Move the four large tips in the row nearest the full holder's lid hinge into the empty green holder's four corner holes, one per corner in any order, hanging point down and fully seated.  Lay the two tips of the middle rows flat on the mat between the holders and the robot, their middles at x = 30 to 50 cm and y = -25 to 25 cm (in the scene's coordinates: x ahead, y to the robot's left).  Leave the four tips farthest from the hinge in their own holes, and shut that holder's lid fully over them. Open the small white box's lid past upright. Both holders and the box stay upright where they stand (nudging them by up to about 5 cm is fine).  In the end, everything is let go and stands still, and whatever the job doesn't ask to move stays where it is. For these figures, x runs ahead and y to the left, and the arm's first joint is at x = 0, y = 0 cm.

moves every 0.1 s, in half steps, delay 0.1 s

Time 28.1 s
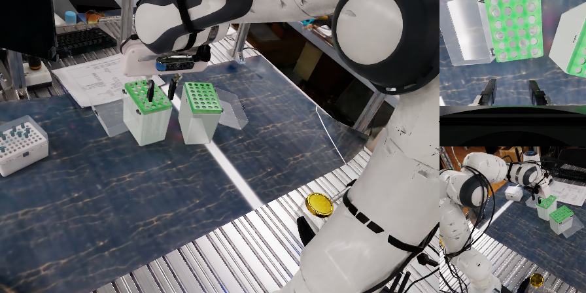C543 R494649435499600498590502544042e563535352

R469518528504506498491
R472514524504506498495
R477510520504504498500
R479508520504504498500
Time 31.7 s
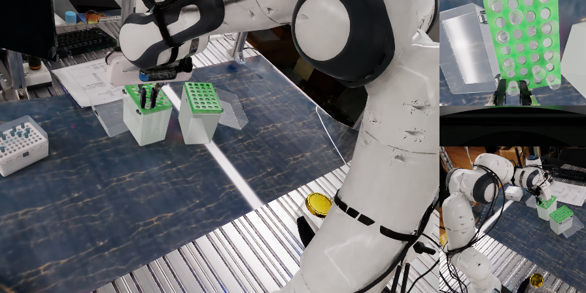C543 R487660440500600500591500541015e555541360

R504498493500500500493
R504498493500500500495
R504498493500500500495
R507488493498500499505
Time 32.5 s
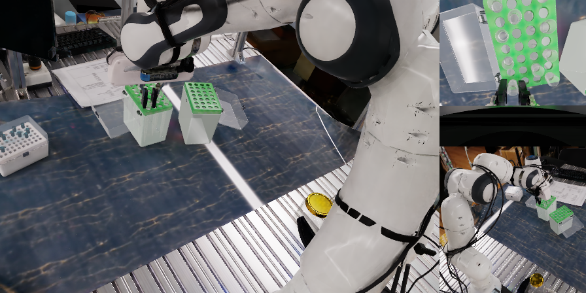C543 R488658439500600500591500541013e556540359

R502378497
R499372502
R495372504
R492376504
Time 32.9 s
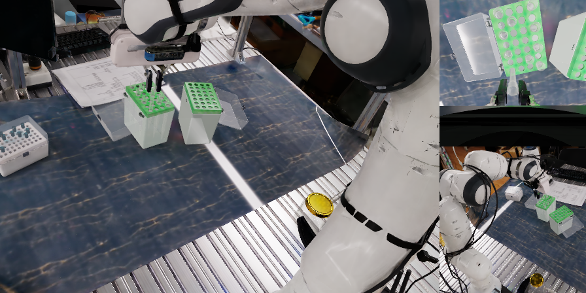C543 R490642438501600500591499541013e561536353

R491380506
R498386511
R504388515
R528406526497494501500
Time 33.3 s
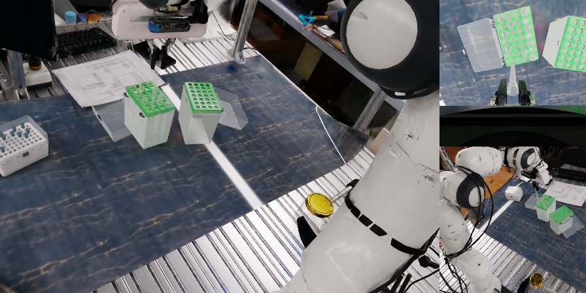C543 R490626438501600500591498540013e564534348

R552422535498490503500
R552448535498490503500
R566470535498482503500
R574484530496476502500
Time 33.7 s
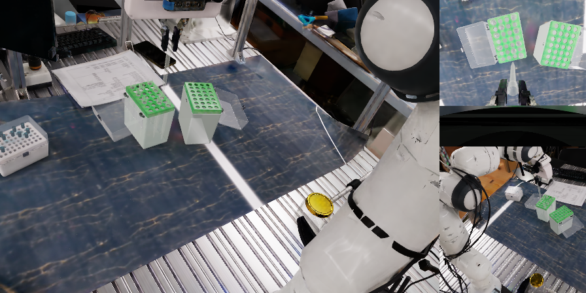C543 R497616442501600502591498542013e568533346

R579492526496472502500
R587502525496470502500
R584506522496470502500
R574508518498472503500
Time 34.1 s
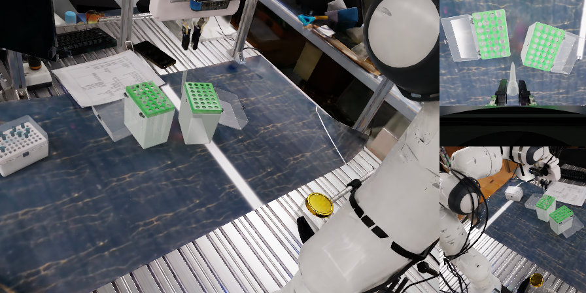C543 R509616446502600501585498553013e570532345

R550504515499480504500
R534510511499484504500
R523514508499488504500
R518518509499488504500
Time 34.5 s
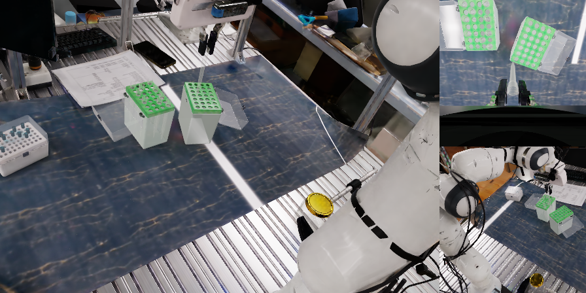C543 R517619448502600500580498560013e573531344

R518516509499490504500
R517512511499492504500
R512508511499492504500
R509506511501494506500
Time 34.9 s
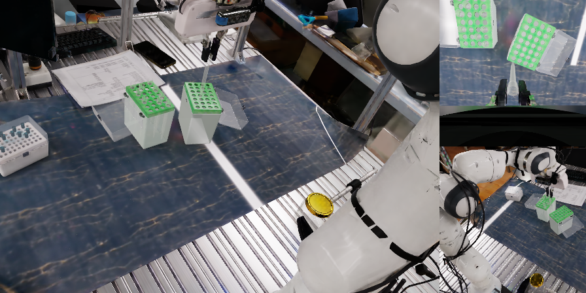C543 R520622448502600500579498562013e573531345

R507508512501494506500
R505508511499494504500
R505506511499496504500
R503502509499496504500
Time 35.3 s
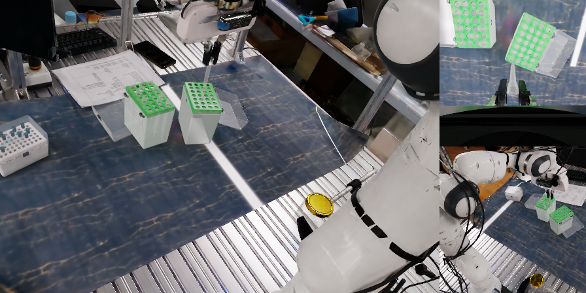C543 R521625448502600500578498562013e573531345

R502498511499496504500
R499494512499496504500
R499492512499496504500
R499492512499496504500
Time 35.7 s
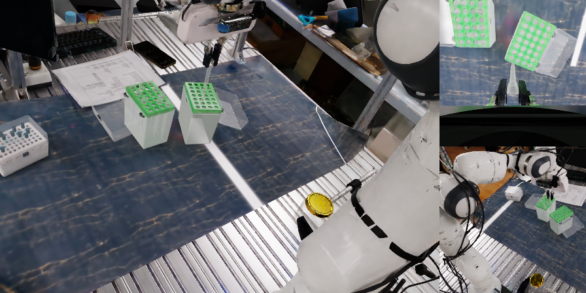C543 R521626448502600500578498562013e573531345

R499492512499496504500
R499492512
R497492508
R494494506
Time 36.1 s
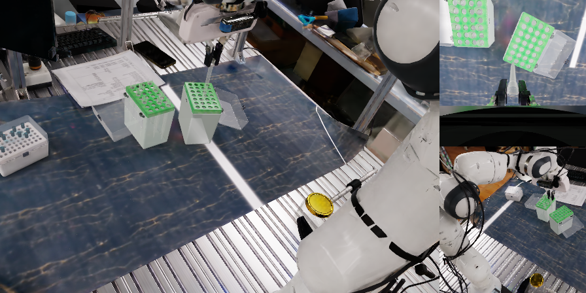C543 R522625449502600501577498564013e573531345

R491496503
R492498502
R496500499
hold
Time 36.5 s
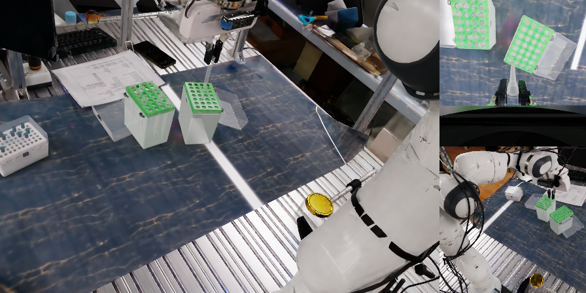C543 R521624450500600501577500564013e573531345

R498504499
R498504499
hold
hold
hold
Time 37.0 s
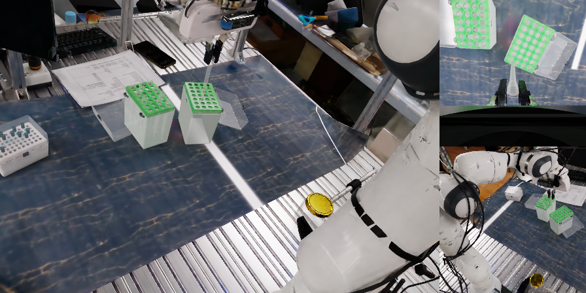C543 R521624449500600500577500564013e573531345

hold
hold
hold
hold
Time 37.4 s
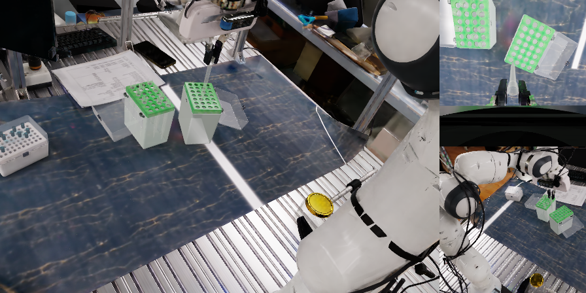C543 R521625449500600500577500564013e573531345

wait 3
R497504498
R494510498
R491514499
R493514500
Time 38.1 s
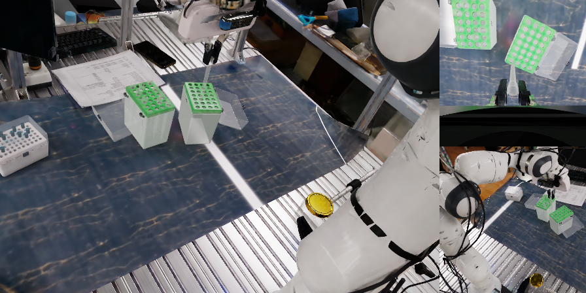C543 R521625449500600500577500564013e573531346

R494512501
R496508502
R497504505
R497502505
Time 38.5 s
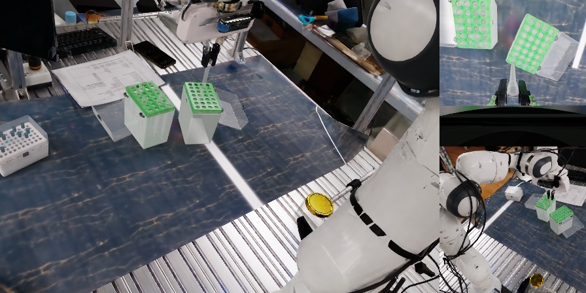C543 R520626449501600499577500564013e572532346

R497502505
R498502503
hold
hold
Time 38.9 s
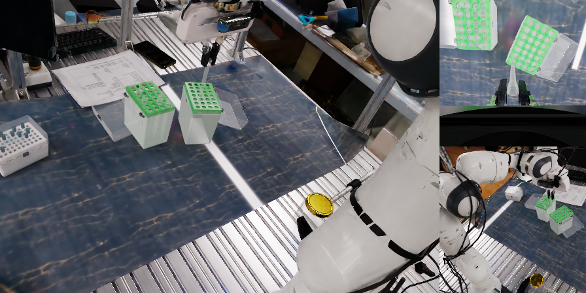C543 R520626450500600499577500564013e572532346

hold
hold
hold
hold
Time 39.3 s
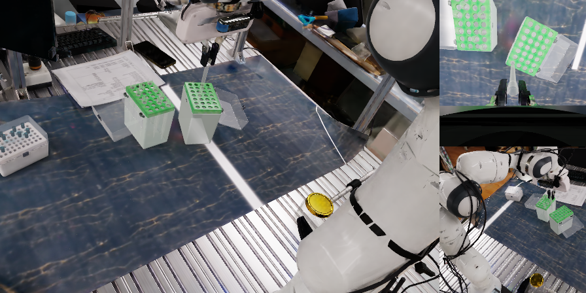C543 R520627450500600500577500564013e572532346

R501504498
R501508498
R502514497
R502518497
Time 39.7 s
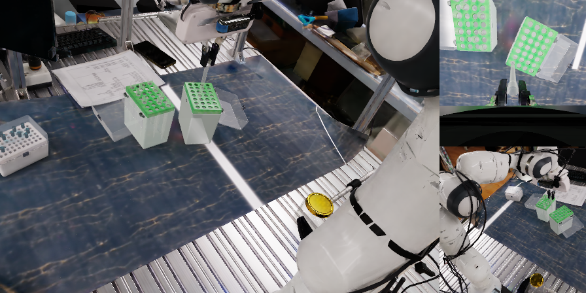C543 R520627450500600500577500564013e572532347

R502516497
R502512497
R501506498
hold
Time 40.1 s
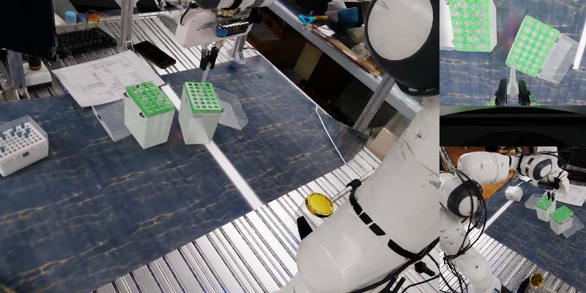C543 R520629450500600500577500564013e572532347

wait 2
R500508500
R499516502502500501500
R499538502
R501558503
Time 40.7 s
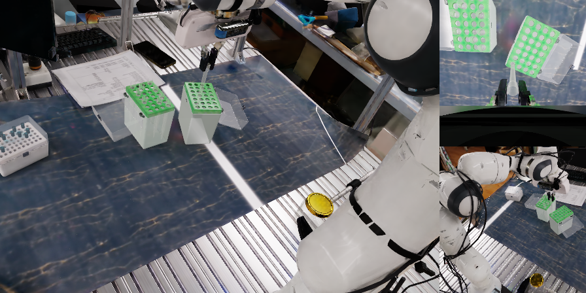C543 R520630450500600500577500564013e572532347

R502580501
R502592501
R502592501
R502584501
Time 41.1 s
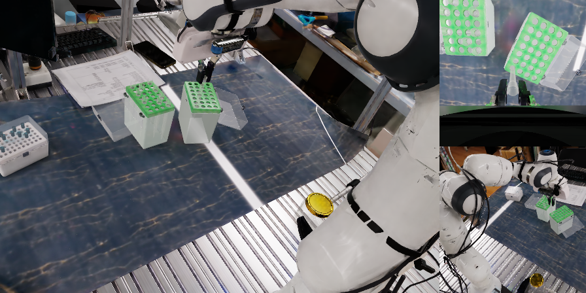C543 R520641450500600501577500564013e570533350

R503566499
R503552499
R503540499
R504532498
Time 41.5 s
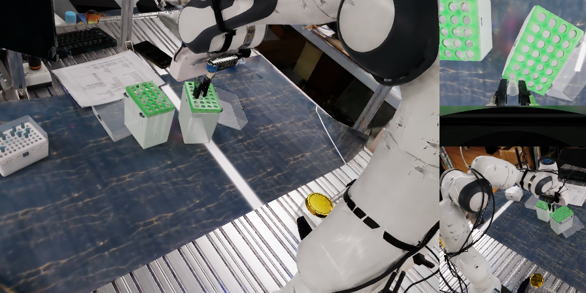C543 R520652450500600501577500564013e567535355

R504526498
R504522498
R503518499
R504516498
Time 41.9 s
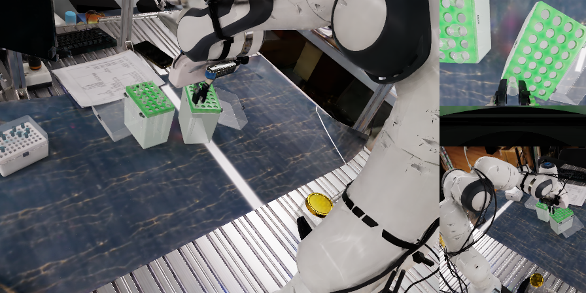C543 R520656450500600501577500563013e566536356

R505518496
R505518496
R505514496498498499518
R504508498498498499518
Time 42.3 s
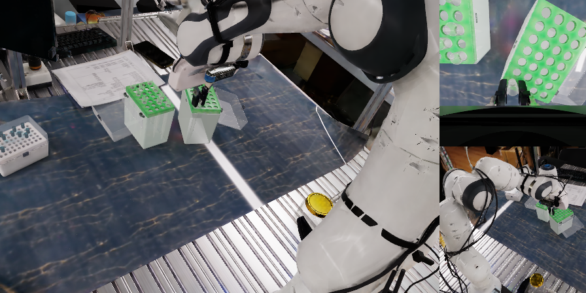C543 R520659449500600501577500563016e566536357

R503504499498498499511
hold
hold
hold
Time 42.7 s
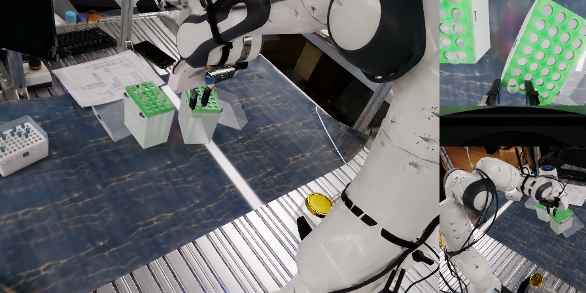C543 R520659449500600500577500564030e566537357

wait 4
R502486501
R502474501
R488452499
R473430497500496500500
R445434489500492500500
R420444483502490501500
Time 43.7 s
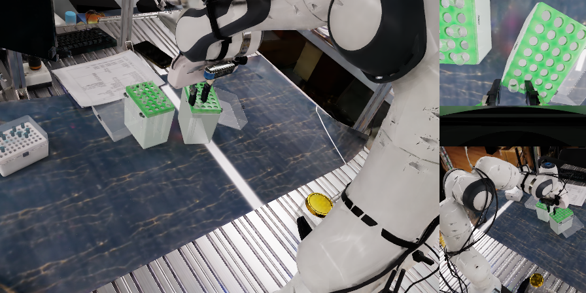C543 R518656450500600500577500564030e566537357

R411462479500490500500
R406478478500490500500
R406488483500492500500
R408496489501494498500
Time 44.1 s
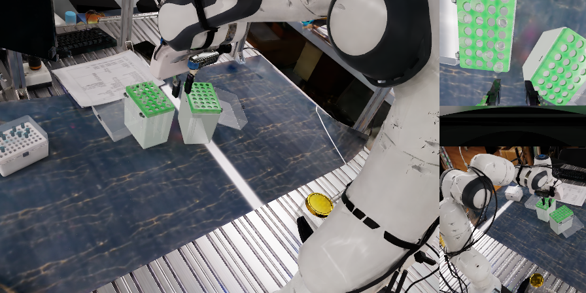C543 R506650446499600500571501570030e564536355

R427500497
R437508501499498497500
R447510503
R453512505
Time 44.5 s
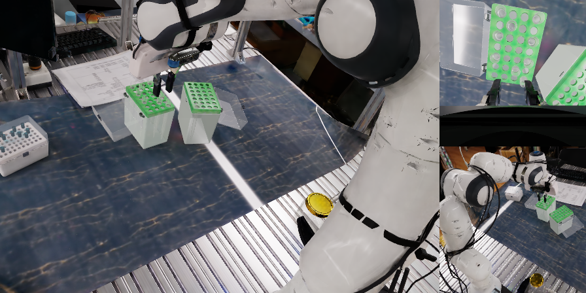C543 R495650444499600500568501573030e560538357

R459510504501502496500
R464508503
R471506504501502496500
R479502506
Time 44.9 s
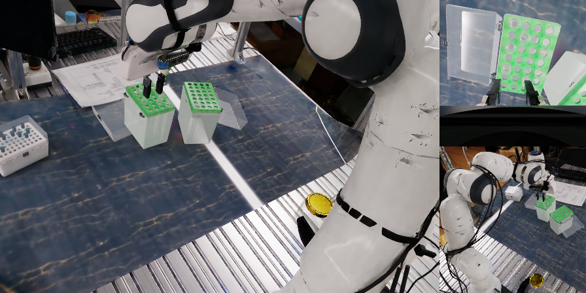C543 R489653443499600499567502574030e557540359

R484502506
R487506506
R485508504
R483510503
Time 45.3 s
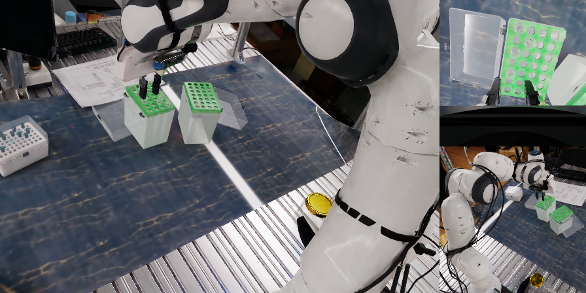C543 R487654443499600499567502574030e556541360

R485506504
R488502507
R492498509
R494496508
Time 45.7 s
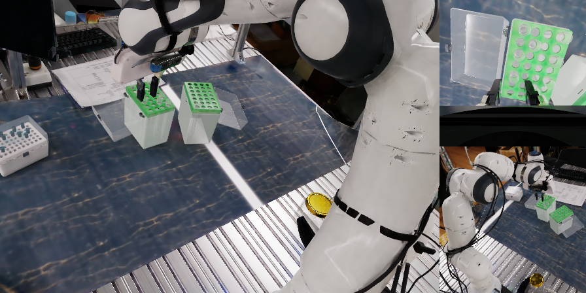C543 R486655443499600498567502574030e555542361

R496496507
R498498503
hold
hold
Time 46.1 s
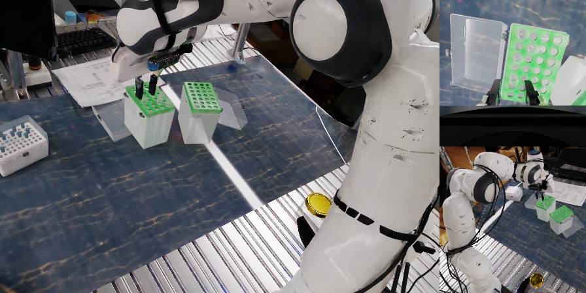C543 R485655444500600500568500573030e555542361

hold
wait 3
R501506503
R501512503
R501518503
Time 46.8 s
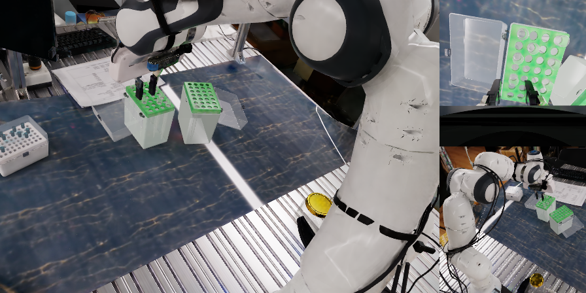C543 R485655444501600500568500573030e555542361

R501522503
R499524504
R498524506
R497518508
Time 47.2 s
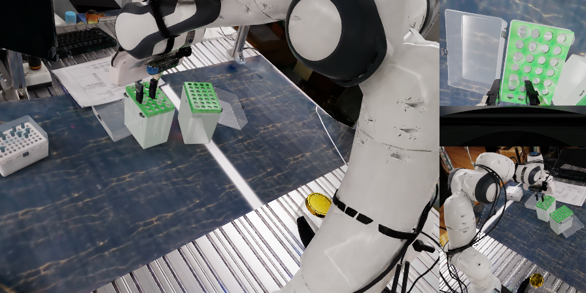C543 R486658443502600498568500573030e554543362

R497512508
R498506506503498502495
R498502506503498502495
R498500506502498504490
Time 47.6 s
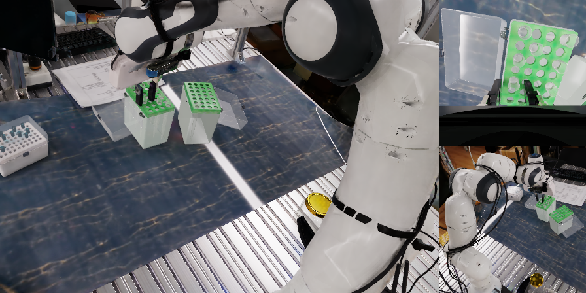C543 R486660443502600499568500573027e553544363

R499502504502500504490
R501502503501500503490
R503502499502500501491
R504502498500500500492
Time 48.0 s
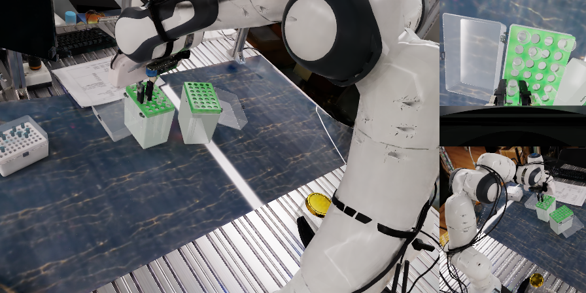C543 R485659444501600500568500573014e553544363

R504502498500500500493
R504502498500500500495
R504502498500500500495
R506492494498500499505
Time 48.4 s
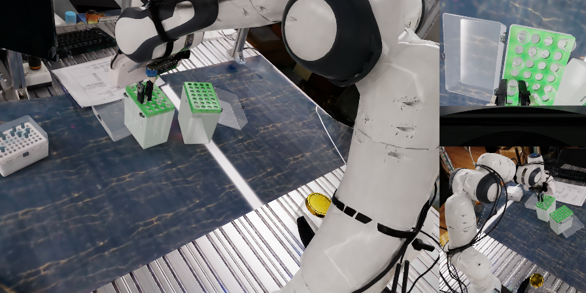C543 R485659444500600500568500573013e553544363

R507482493
R510452492
R510422492497500498500
R510390492
